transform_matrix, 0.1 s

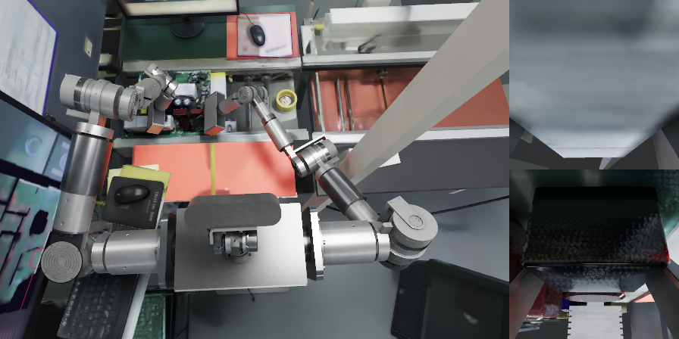R 527 187 137, 2 68 -73, -100 1 -2, 49. L 527 390 163, 2 56 -83, -100 0 -2, 55. Camera -28 -38 1248, 29 0 -96, -4 -100 -1
right matrix: 0.007 -1.000 0.017 0.527 -0.730 0.007 0.684 0.187 -0.684 -0.017 -0.730 0.137; gripper: 0.049
left matrix: 0.009 -1.000 0.016 0.527 -0.830 0.001 0.558 0.390 -0.558 -0.018 -0.830 0.163; gripper: 0.055

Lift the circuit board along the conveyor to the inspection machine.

right matrix: 0.014 -1.000 0.017 0.526 -0.735 0.001 0.678 0.187 -0.678 -0.022 -0.734 0.136; gripper: 0.008
left matrix: 0.013 -1.000 0.014 0.524 -0.827 -0.003 0.562 0.389 -0.562 -0.019 -0.827 0.163; gripper: 0.015
